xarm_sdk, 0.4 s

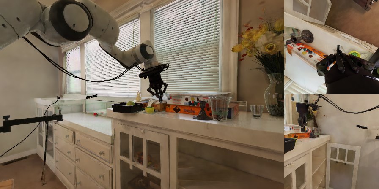R 787 126 92, 19 -17 -97, -52 82 -25, 8. Camera 199 -448 152, 62 79 -4, 79 -62 -1
arm.set_servo_cartesian([786.7, 126.4, 91.8, -165.6, 3.7, -146.7])
arm.set_gripper_position(80)

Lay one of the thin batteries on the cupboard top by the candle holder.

arm.set_servo_cartesian([810.1, 61.5, 89.3, -162.0, 3.5, -147.5])
arm.set_gripper_position(0)
